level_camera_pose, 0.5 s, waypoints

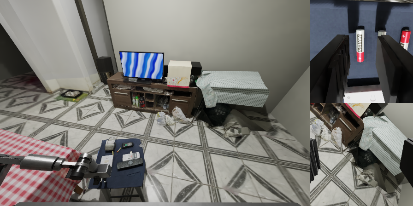R 516 59 269, -1 47 88, 77 -57 30, 72. L -341 784 270, -5 100 6, -100 -4 -5, 23. Base. Camera 822, 0 58 81, 100 1 0
R629515317499547588577443530072 L415696318495600506400496495023 B500500500

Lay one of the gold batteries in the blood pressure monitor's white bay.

L415696332493599510416500446023
